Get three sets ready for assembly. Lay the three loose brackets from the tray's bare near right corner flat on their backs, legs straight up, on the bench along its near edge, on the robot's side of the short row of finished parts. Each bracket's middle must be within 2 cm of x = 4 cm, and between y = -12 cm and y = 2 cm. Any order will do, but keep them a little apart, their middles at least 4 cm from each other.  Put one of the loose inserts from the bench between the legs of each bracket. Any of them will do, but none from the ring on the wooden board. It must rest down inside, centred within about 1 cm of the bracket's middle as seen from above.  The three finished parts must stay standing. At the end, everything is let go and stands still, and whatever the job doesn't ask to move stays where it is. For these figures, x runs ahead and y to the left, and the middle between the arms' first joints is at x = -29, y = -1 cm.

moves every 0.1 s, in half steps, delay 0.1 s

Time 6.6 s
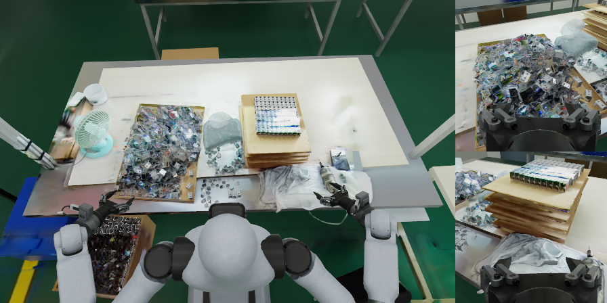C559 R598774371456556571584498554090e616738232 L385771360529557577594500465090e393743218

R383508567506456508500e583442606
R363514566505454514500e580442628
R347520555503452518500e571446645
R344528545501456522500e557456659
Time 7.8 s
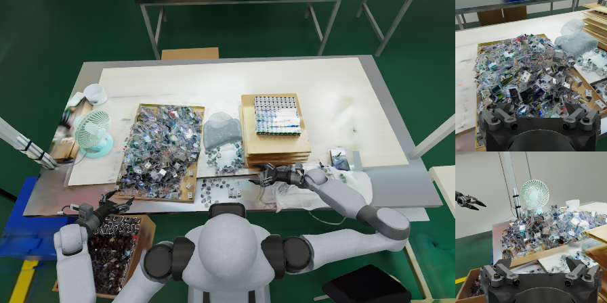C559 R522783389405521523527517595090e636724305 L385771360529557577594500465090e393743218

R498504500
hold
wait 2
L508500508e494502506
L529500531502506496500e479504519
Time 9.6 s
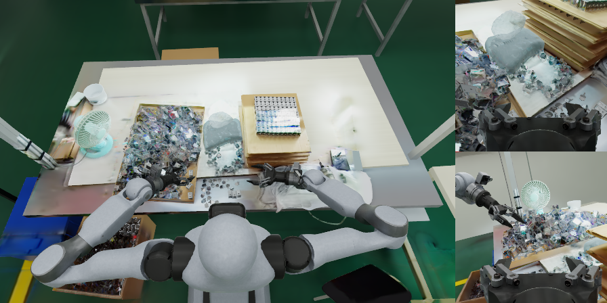C559 R521783389405521523527517595090e635724306 L452792392550568553580487441090e359722282

L486588457476500537500e512402591
L460572460482496537500e519408571
L452556466486496533500e522424553
L455538472489496524500e518444535
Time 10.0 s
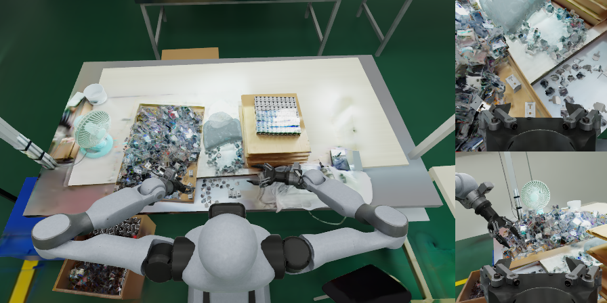C559 R521783389405521523527517595090e635724306 L446807385529585544583500444090e361706298

L469520485493498516500e511466519
L486508493498500506500e506486508
L498502496
hold
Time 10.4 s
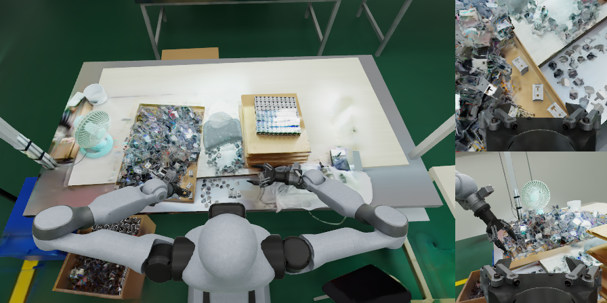C559 R521783389405521523527517595090e635724306 L442810383524588542583504445090e363700301

hold
hold
hold
L502506502500500500460
L504510506500500500460
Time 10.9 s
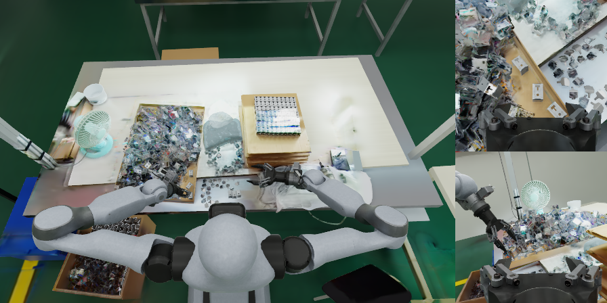C559 R521783389405521523527517595090e635724306 L442810383524588542583504445080e364699302

L502512508500500500460e520462535
L502512508500500500475e522458535
L496514504500500502487
L498516504500500502495
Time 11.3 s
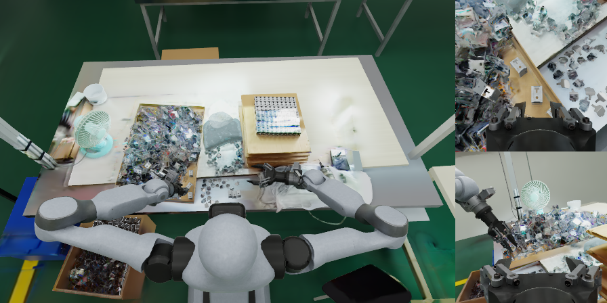C559 R521783389405521523527517595090e635724306 L443812384524588542583504444038e367694308

L500516506e515484527
L502510508e515482527
L498508504
L498510502
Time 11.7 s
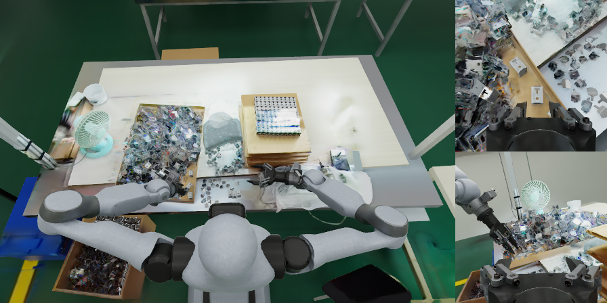C559 R521783389405521523527517595090e635724306 L444814385524588542583505444037e369692312

L500510504
L502510506
L502508508
L500506506
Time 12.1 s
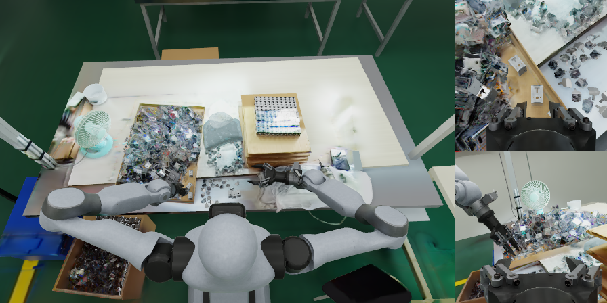C559 R521783389405521523527517595090e635724306 L444816385524588542583504444037e369692314

L500502504
hold
hold
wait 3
R490502498498498502465 L500504506
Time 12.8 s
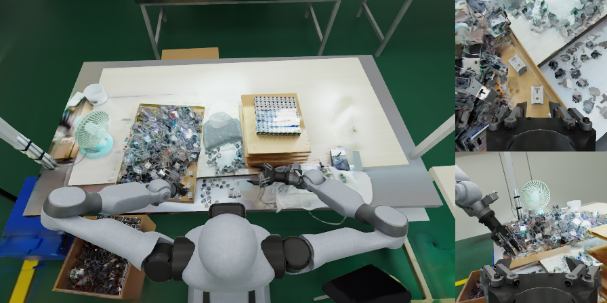C559 R521783389405521523527517595090e635724307 L444816386523588542583504444037e370692315

R482504495498498504465 L502510508498500502500
R478506493498498504474 L504514508
R480508491498498504492 L504514508
R476506491498496506500 L504516506
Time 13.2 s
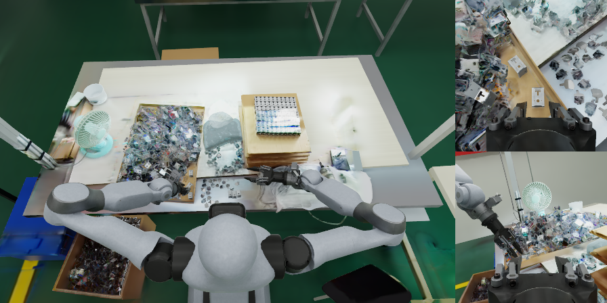C559 R518783389404519522526518595055e634724310 L445819387523588541583504444037e372692319

R476508491498496506500e491490530 L504516506
R478510493e491488530 L502510504498500500463
R480508495498498502500 L500504500498500500463
R478504493498498504500 L500500500500500500474
